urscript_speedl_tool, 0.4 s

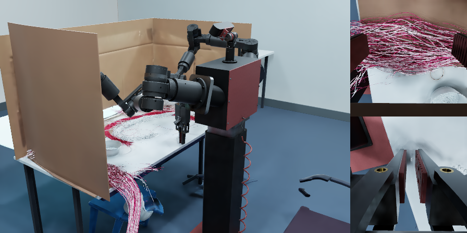R 40 831 1871, -1 100 0, -63 -1 77, 10. L -388 655 1479, -1 100 -3, -82 1 58, 86. Camera 848, 0 34 94, 100 0 0

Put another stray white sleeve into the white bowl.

speedl(in_tool([0.001, 0.001, 0.000, 0.00, 0.00, 0.01]), a=5) # right
rq_move(255) # right
speedl(in_tool([0.000, 0.000, 0.000, 0.00, 0.00, 0.00]), a=5) # left
rq_move(0) # left
